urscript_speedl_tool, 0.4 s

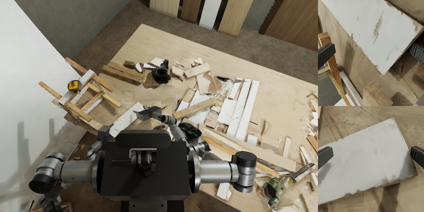R -132 1275 691, -56 61 55, 81 28 51, 92. L -318 1260 510, 19 68 71, -19 74 -65, 92. Camera 1314, 1 87 49, 100 -1 0

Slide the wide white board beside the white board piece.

speedl(in_tool([-0.060, -0.135, -0.005, 0.14, -0.09, -0.11]), a=5) # right
rq_move(0) # right
speedl(in_tool([-0.036, 0.104, -0.108, 0.00, -0.10, -0.08]), a=5) # left
rq_move(0) # left
